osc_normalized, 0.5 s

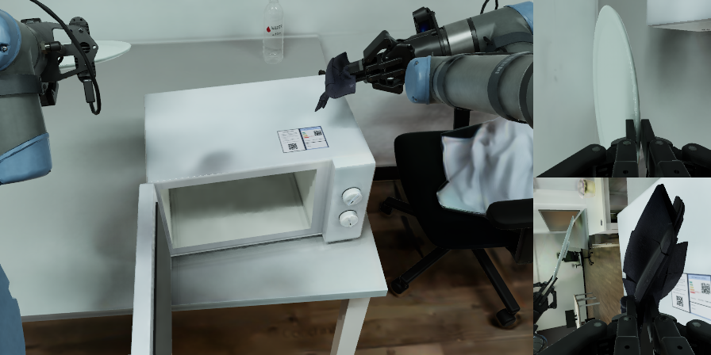R 665 -225 391, 11 92 -37, -4 -37 -93, 11. L 606 290 475, 76 9 -64, -64 -8 -77, 8. Camera -122 -3 961, 68 -5 -73, -8 -100 0

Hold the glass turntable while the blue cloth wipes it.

[0.000, 0.000, 0.000, 0.000, 0.000, 0.000, 1.00, -0.015, -0.882, -0.013, -0.005, -0.006, 0.200, 1.00]
